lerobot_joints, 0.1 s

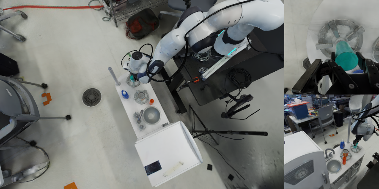R joints 0 81 -10 -78 41 164 -49, 645 -119 82, 14 2 -99, -16 99 0, 49. Camera 742 315 1256, -9 -22 -97, -93 38 0
{"j1.pos": 0.2, "j2.pos": 81.4, "j3.pos": -9.9, "j4.pos": -77.5, "j5.pos": 40.7, "j6.pos": 164.0, "j7.pos": -49.3, "grip.pos": 56}

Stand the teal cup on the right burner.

{"j1.pos": -0.4, "j2.pos": 81.1, "j3.pos": -9.7, "j4.pos": -77.6, "j5.pos": 40.1, "j6.pos": 163.7, "j7.pos": -49.1, "grip.pos": 10}
